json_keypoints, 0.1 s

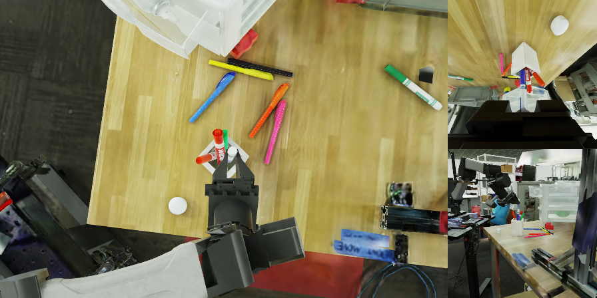R 517 -137 205, 43 47 -77, -70 71 4, 11. Camera 459 -174 1023, 7 7 -100, 72 -69 0
{"arm": {"points": [465.1, -193.0, 297.4, 528.0, -147.8, 204.4, 505.8, -125.5, 205.6]}}

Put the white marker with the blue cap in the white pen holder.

{"arm": {"points": [466.1, -193.9, 293.6, 528.6, -146.7, 202.2, 514.5, -132.6, 202.0]}}
